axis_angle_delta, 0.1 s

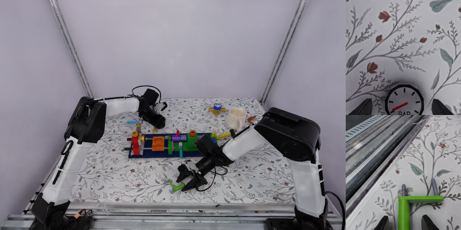R 155 -14 15, -41 77 -48, 88 47 0, 36. L 508 108 28, 38 -30 -88, -61 -79 0, 68. Camera -173 6 660, 77 2 -64, 1 -100 -2

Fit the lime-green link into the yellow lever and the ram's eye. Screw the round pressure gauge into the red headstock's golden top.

right position: -0.2 0.0 -0.2; rotation: -0.41 0.29 -0.86 0.2; gripper: 3.6
left position: 0.0 0.0 -1.1; rotation: 0.91 0.41 0.10 1.2; gripper: 6.8
